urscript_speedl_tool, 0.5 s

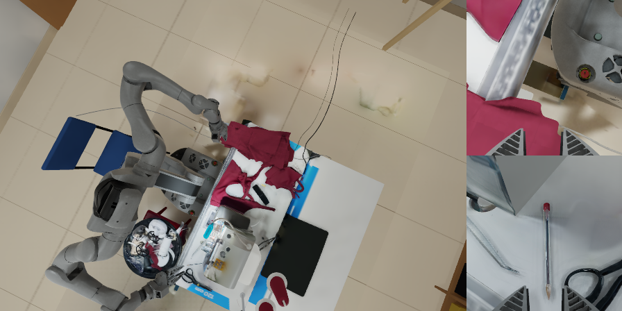R -330 1147 -657, 61 79 7, 12 0 -99, 29. L -75 1137 185, 10 96 -28, -99 12 6, 32. Camera 1206, 0 100 7, 100 0 0

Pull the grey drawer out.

speedl(in_tool([0.000, 0.000, 0.000, 0.00, 0.00, 0.00]), a=5) # right
rq_move(192) # right
speedl(in_tool([-0.099, 0.052, 0.021, -0.25, -0.38, 0.52]), a=5) # left
rq_move(186) # left
